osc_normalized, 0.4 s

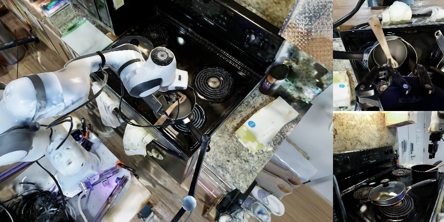R 433 -127 247, 10 7 -99, 9 99 8, 51. Camera 73 -473 1190, 31 28 -91, 68 -73 0

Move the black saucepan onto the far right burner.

[0.054, -0.266, -0.032, -0.002, 0.046, -0.143, 0.01]
